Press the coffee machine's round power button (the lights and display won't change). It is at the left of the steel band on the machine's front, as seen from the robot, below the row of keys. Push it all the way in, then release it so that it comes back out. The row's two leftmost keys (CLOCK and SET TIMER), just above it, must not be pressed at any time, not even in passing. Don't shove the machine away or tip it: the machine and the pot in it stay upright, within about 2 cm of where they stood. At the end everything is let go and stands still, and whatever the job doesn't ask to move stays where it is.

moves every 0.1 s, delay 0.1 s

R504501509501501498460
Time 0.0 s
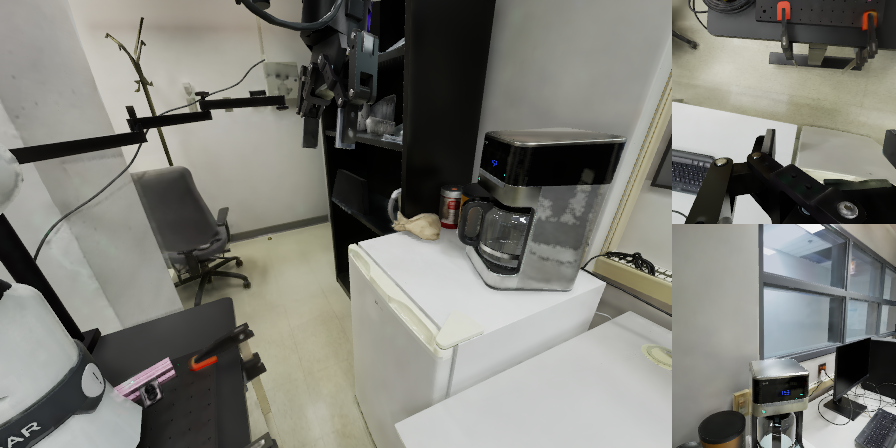C525 R495512333483596480451510587088e403425292

R508501518502503496460
R517503535504506493460
R524504550506508490460
R531505564507510488460
R536504572508511487460
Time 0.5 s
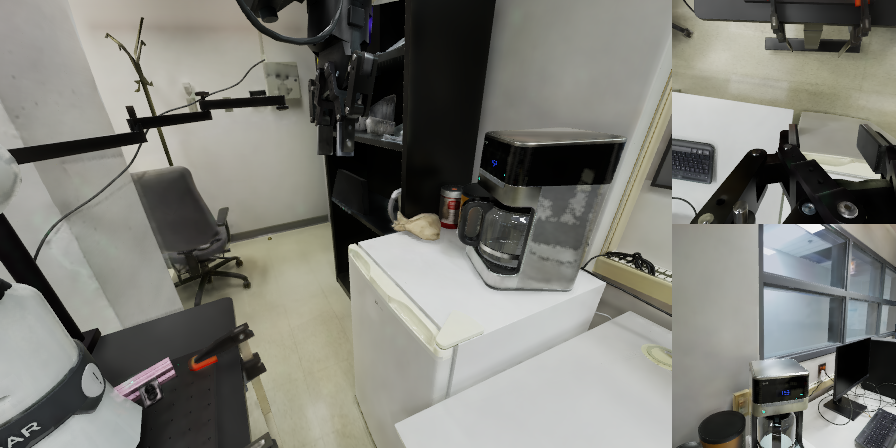C525 R500514344492598485456510589043e405425294

R540505576509512486460
R542505578509513486467
R544506577510513486477
R545506577510513486487
R547506575509513486500
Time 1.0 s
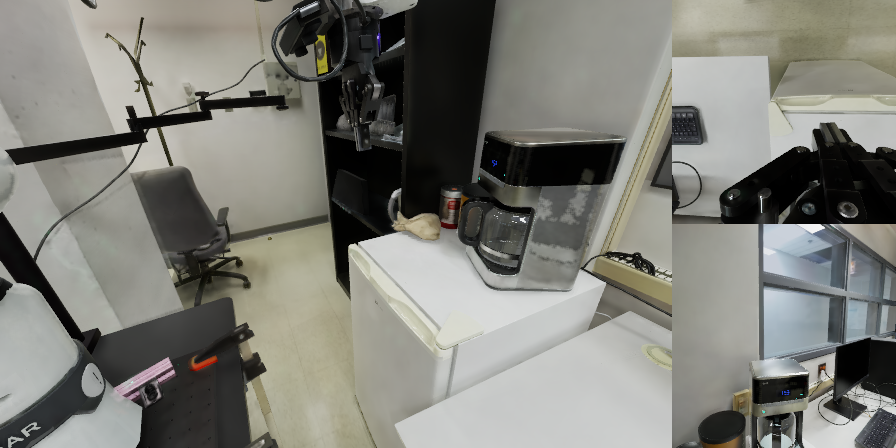C525 R513517372509600497471506596000e415424301

R549506573508513485500
R551507573508512485500
R553508574508512485500
R555510573509512485500
R557511573509512485500
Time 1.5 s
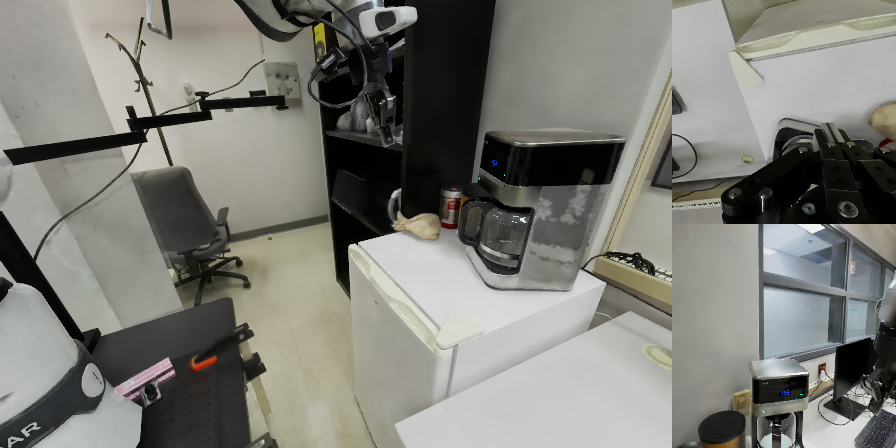C525 R529520397529596504486500599000e430428311

R560512571509512485500
R562513569510512485500
R567515566510512485500
R571516562510513485500
R571517552509512485500
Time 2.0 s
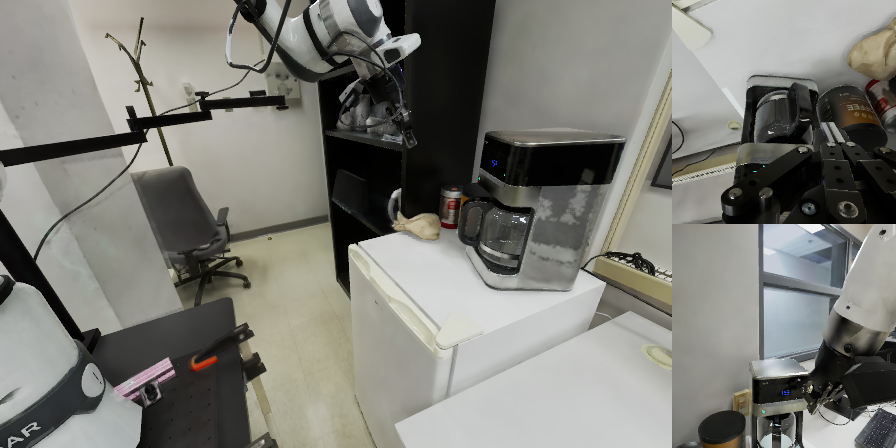C525 R550526421549587509501489599000e448438325

R569517544508511486500
R562515532507509488500
R555511524506507489500
R544506516505505491500
R534502511504503492500
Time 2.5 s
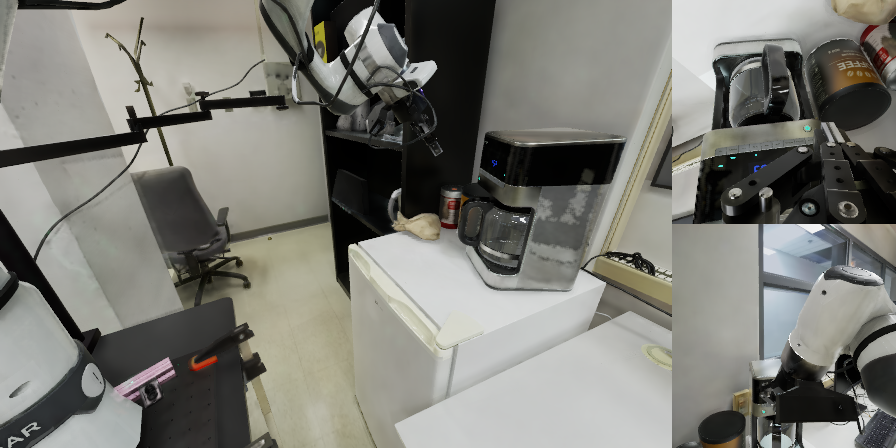C525 R567533429559580509509482598000e457448334

R523498509503502494500
R515496507502501496500
R510494507502501497500
R508494506501501497500
R507495505
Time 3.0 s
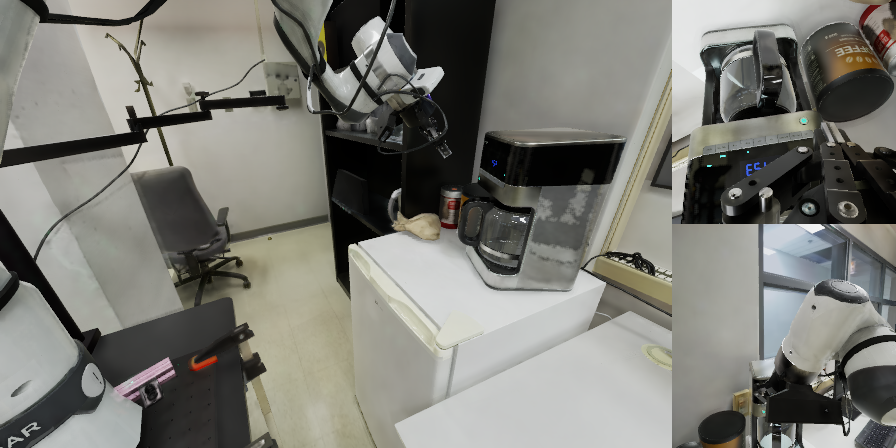C525 R571533430561578510510480598000e460452337

R507496504
R506498503
R505499501
R503499501
hold
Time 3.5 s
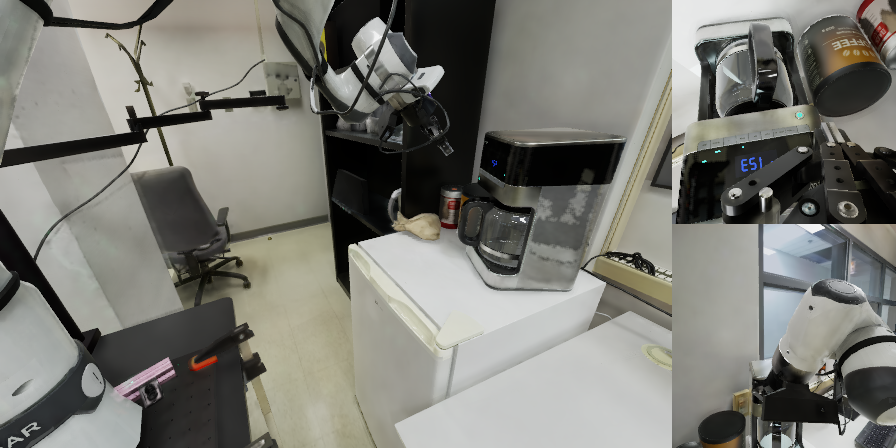C525 R573533431563577510510480597000e460452337

hold
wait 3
R504508498
R508516497
R515528497
R521536499501501500500
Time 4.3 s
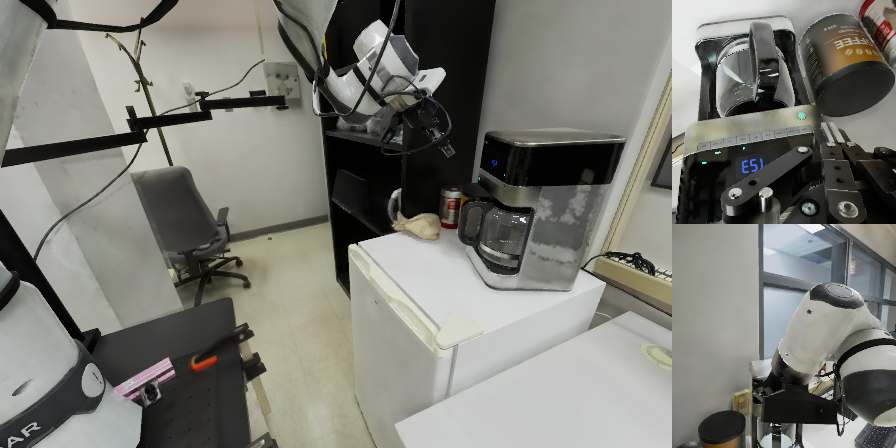C525 R574536430563577509510480597000e461455338

R526541500
R530541501501501500500
R530534501
R529527502502501500500
R526516502
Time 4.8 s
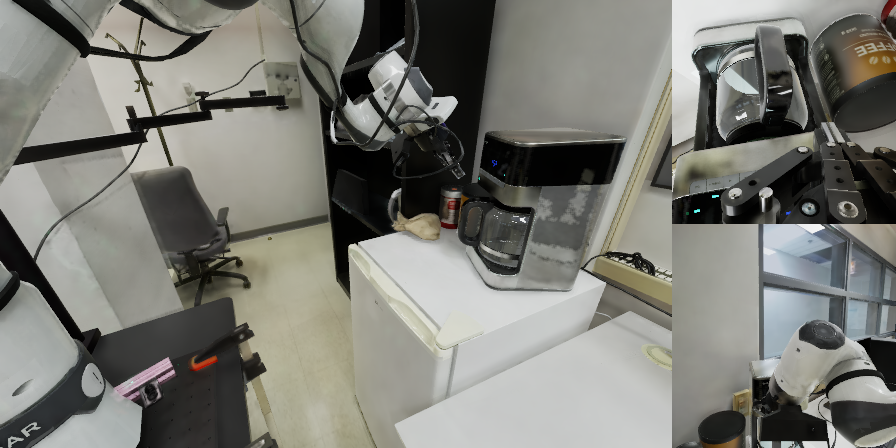C525 R583551429563578507513481597000e467464341

R523509502
R519503502
R515501502
R513500502
R511501502
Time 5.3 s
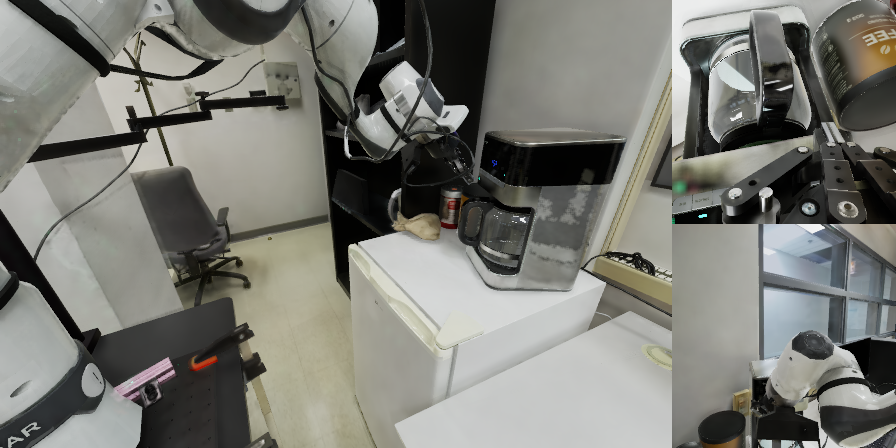C525 R589552429564576507514479597000e470470342

R509501501
R508502501
R507502500
R507502500
R505502500
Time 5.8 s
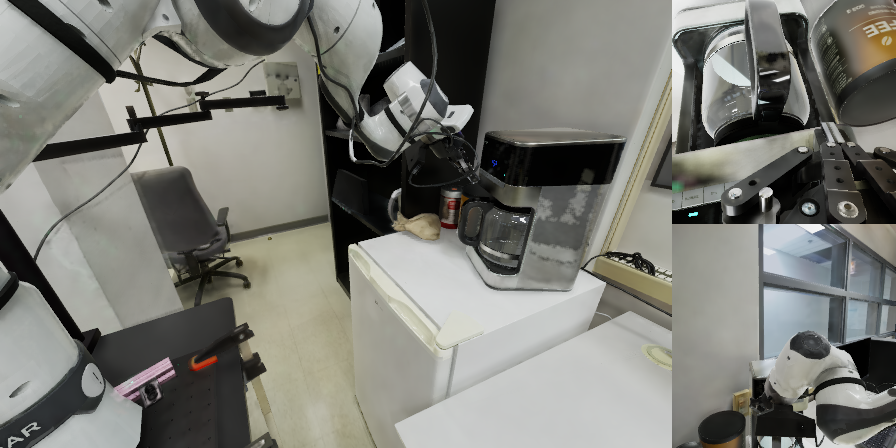C525 R591552429565576507513479597000e471471343

R505501499
R505501499
R505501498
R505501498
R505501498
R505501498
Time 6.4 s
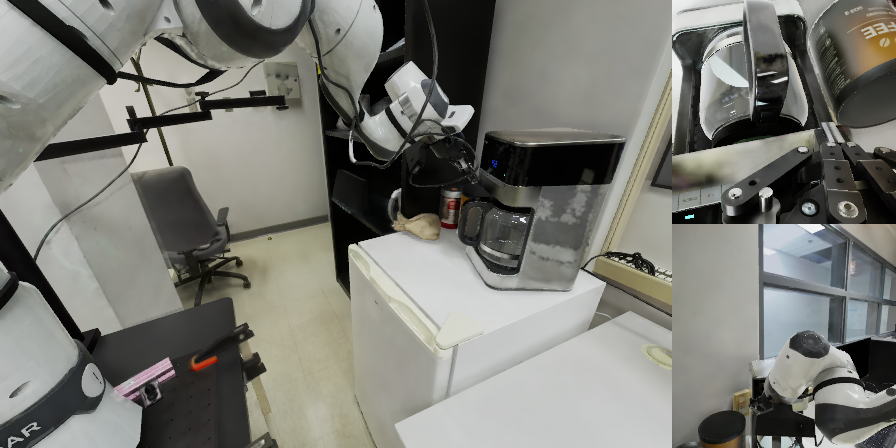C525 R591552429564577508513479597000e472472343

R505501498
R505500497
R505500497
R505500496
R505500496
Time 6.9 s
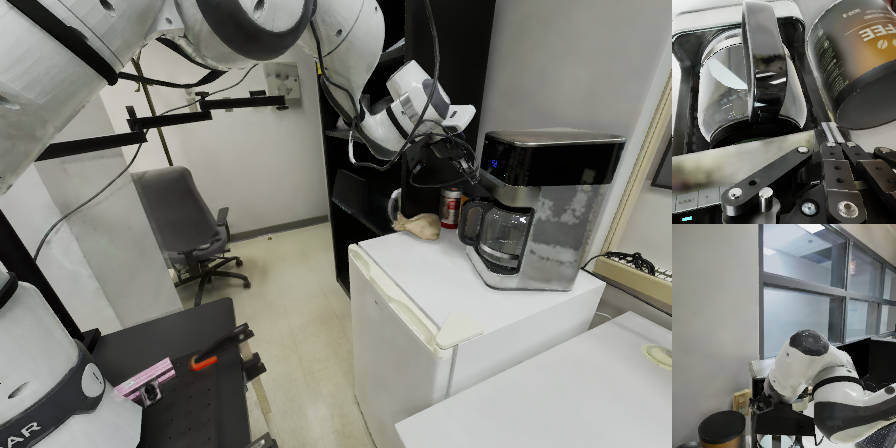C525 R591553430563577509512479597000e472472342

R496499498
R488498499
R472490502499501502540
R455481505500501504540
R446467505500501505540
R441456502499502506540
R447454496499502506540
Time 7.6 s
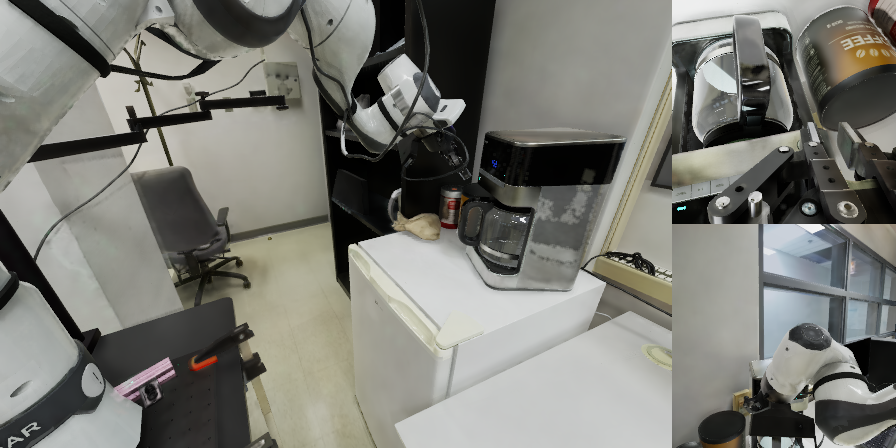C525 R582544435562578511511477597037e468466342

R454457492498502506540
R463469489498502506540
R470480488498501505536
R476492488497500504527
R479500488497500504517
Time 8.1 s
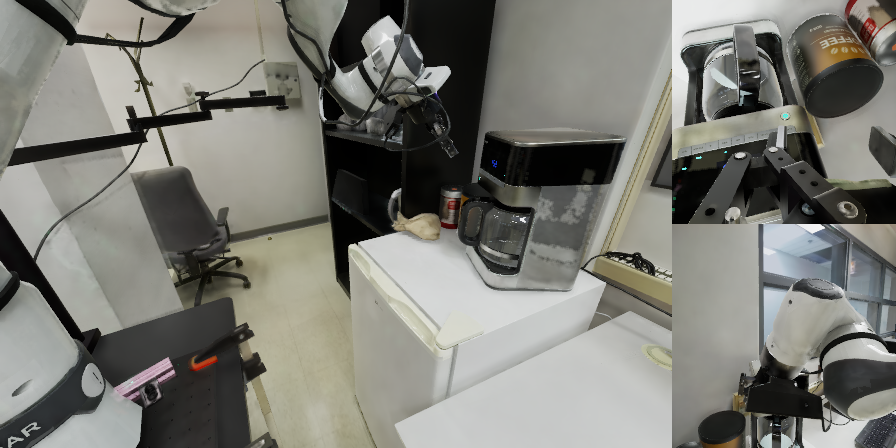C525 R576532436560579511514477596080e463458340

R481503489497500504508
R482503490498500504500
R483501490498500503500
R484501491498500503500
R485501491498500503500
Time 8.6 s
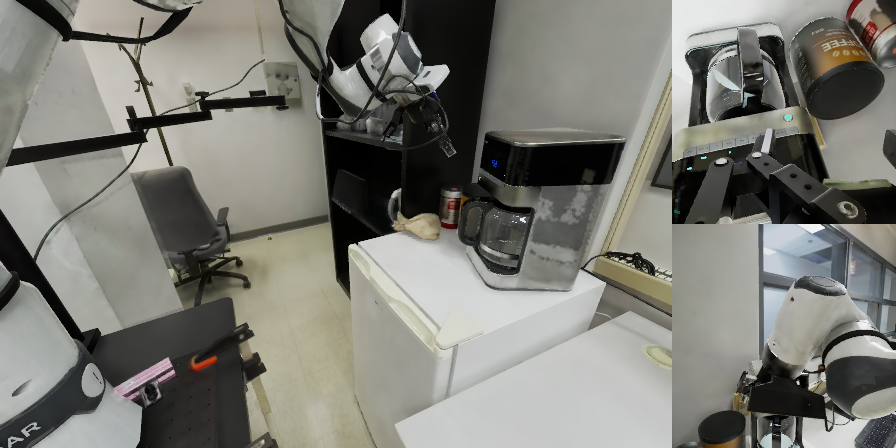C525 R574532435559580510514477596088e462456339

R488503492498500502500
R492505494
R496505496
R500504499
R502502501
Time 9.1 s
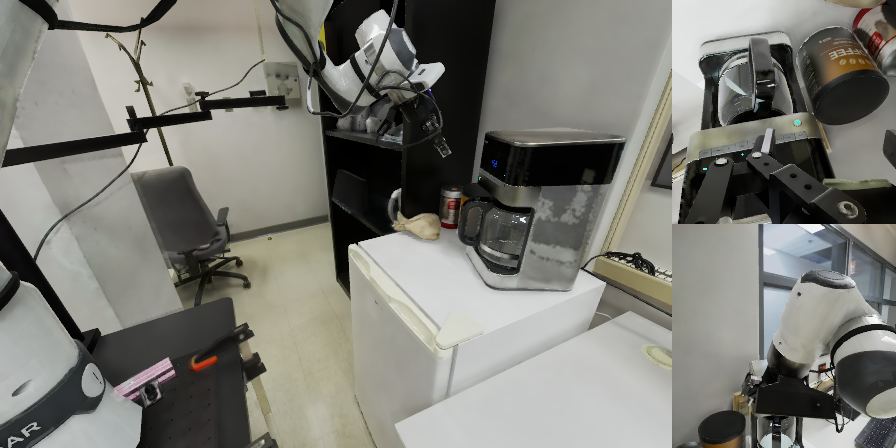C525 R570533433557581509514480597088e460453338

R503500502
R503500502
R503500502
R503499502
R503499502
R503500502
R503499502
R503500502
R503499502
R503500502
R503500502
R503500502
R502501502
R502501502
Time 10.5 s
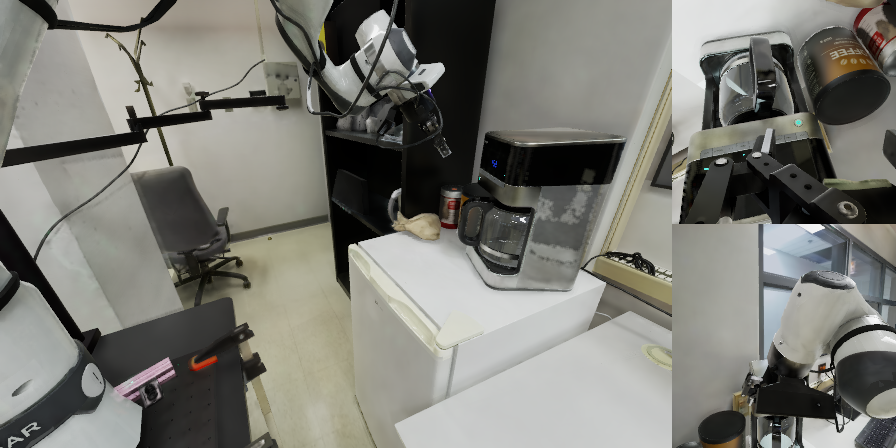C525 R571532433558581509514479597088e460453338

R501501502
R501501502
hold
hold
hold
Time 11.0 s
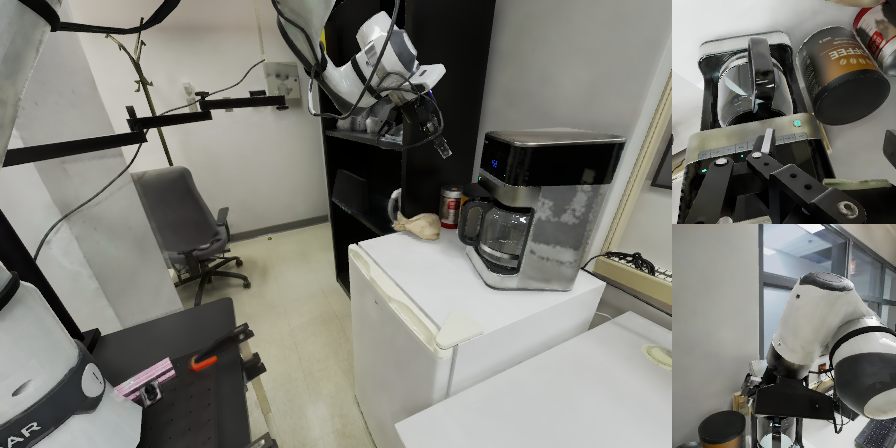C525 R571533433558581509514479597088e461454338

hold
hold
hold
hold
hold
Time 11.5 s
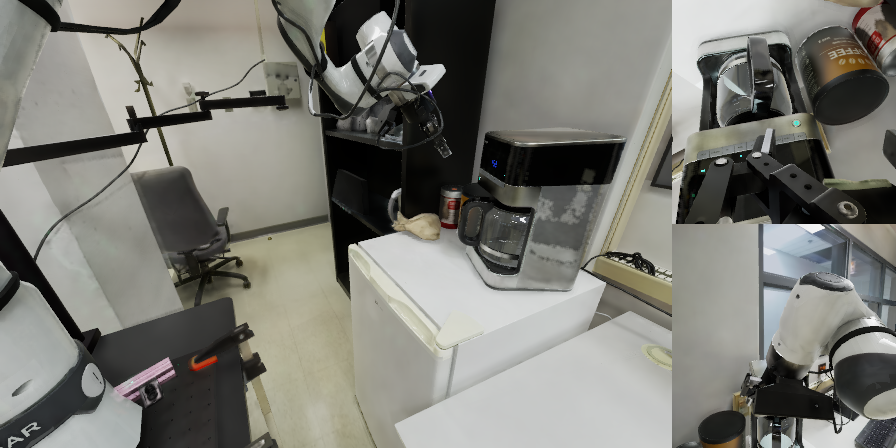C525 R571533433558581509514479597088e461454338

hold
hold
hold
hold
hold
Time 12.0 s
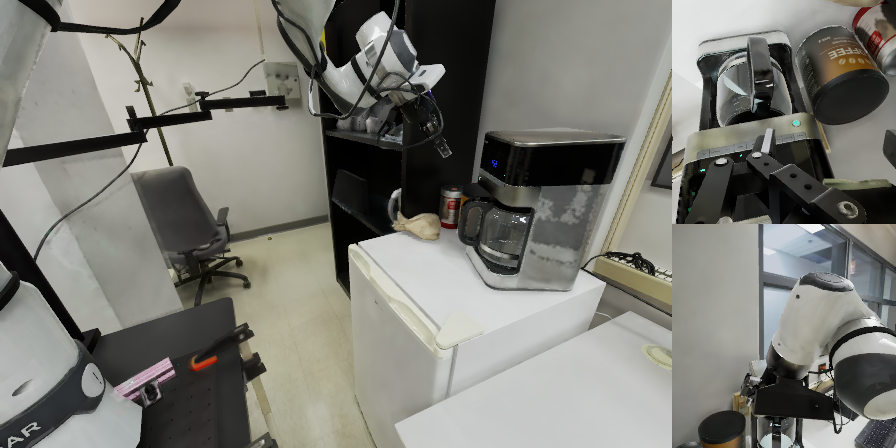C525 R571533433558581509514479597088e461454338

done
